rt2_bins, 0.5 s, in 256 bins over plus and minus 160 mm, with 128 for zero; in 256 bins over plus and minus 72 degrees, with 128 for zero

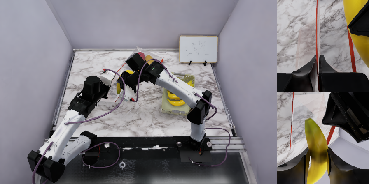R 273 124 262, -6 72 -69, 13 69 71, 32. L 277 202 219, 81 -31 -49, -45 -87 -19, 2. Camera -163 41 951, 49 -1 -87, -1 -100 1

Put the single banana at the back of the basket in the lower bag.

0 134 134 93 131 134 129 200 128 128 128 128 128 128 255
